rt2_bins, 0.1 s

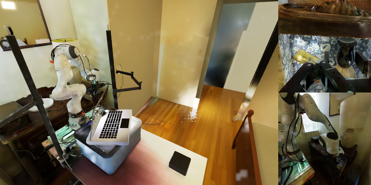R 267 -403 54, 24 11 -97, -13 99 8, 47. Camera -1014 479 856, 49 -73 -47, -83 -55 0

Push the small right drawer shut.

0 123 126 139 127 128 127 234
